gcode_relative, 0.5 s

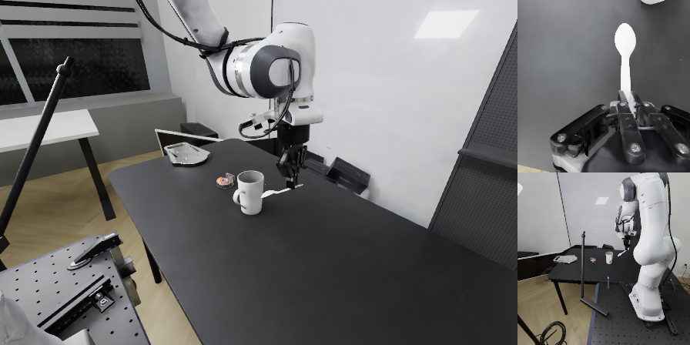R 573 28 194, 0 -5 -100, 95 30 -1, 11. Camera 150 -319 518, 58 66 -48, 75 -66 0

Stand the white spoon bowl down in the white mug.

G91 G1 X20.4 Y112.1 Z44.0 A-22.2 B-6.1 C1.5 S0.0
